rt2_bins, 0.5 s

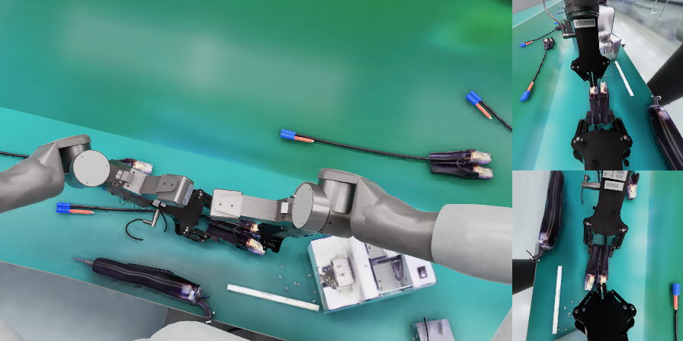R 309 24 32, -3 36 -93, 100 9 0, 3. L 302 111 17, -7 -84 -54, -100 9 0, 44. Camera 108 -16 1061, 29 7 -95, 25 -97 0

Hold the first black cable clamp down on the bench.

0 128 128 121 128 129 128 203 128 128 128 128 128 128 154
